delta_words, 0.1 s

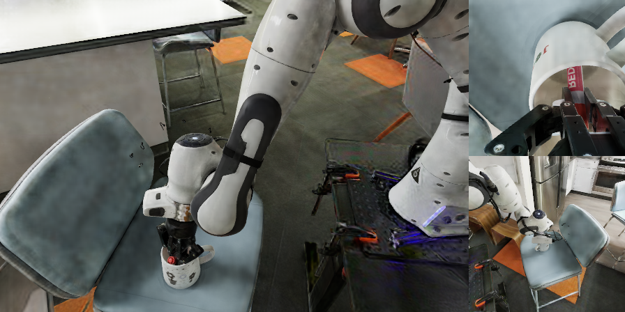R -125 680 337, -17 96 -24, 80 0 -59, 18. Camera 759, 2 68 73, 100 -3 0

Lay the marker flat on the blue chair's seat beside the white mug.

R left 1 up 20 near 1 tipaway 1 tipright 1 close 17
